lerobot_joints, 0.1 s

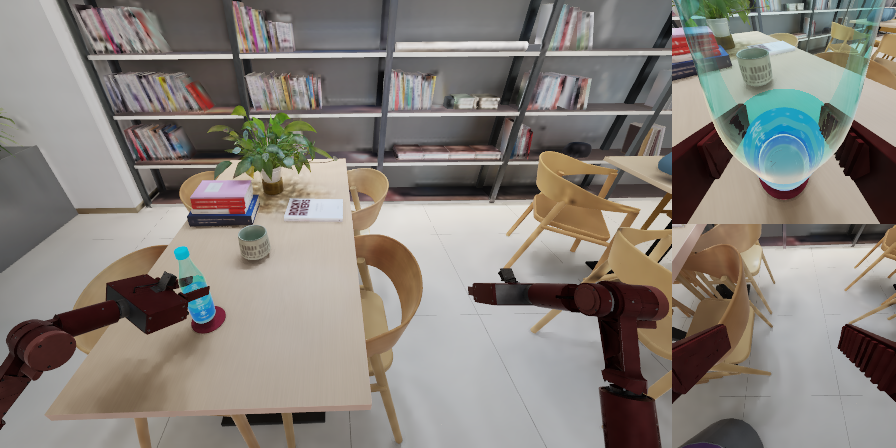R joints 124 -75 -82 -105 17 89 -3, 613 -396 105, 71 1 -71, 0 -100 -1, 92. L joints 67 67 -77 -106 -43 53 14, 608 354 131, 77 -49 -42, -53 -85 1, 57. Base. Camera 96 1 672, 82 0 -57, 0 -100 0
{"right_j1.pos": 123.7, "right_j2.pos": -74.9, "right_j3.pos": -82.0, "right_j4.pos": -104.5, "right_j5.pos": 17.4, "right_j6.pos": 89.2, "right_j7.pos": -3.3, "right_grip.pos": 100, "left_j1.pos": 66.8, "left_j2.pos": 67.5, "left_j3.pos": -77.4, "left_j4.pos": -106.5, "left_j5.pos": -42.6, "left_j6.pos": 53.4, "left_j7.pos": 13.6, "left_grip.pos": 62, "forward.pos": 0.0, "left.pos": 0.0, "turn_left.pos": 0.0}

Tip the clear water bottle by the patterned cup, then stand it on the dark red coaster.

{"right_j1.pos": 123.7, "right_j2.pos": -74.9, "right_j3.pos": -82.0, "right_j4.pos": -104.5, "right_j5.pos": 17.4, "right_j6.pos": 89.2, "right_j7.pos": -3.3, "right_grip.pos": 100, "left_j1.pos": 67.9, "left_j2.pos": 67.7, "left_j3.pos": -77.3, "left_j4.pos": -105.4, "left_j5.pos": -42.7, "left_j6.pos": 51.7, "left_j7.pos": 15.6, "left_grip.pos": 18, "forward.pos": 0.0, "left.pos": 0.0, "turn_left.pos": 0.0}
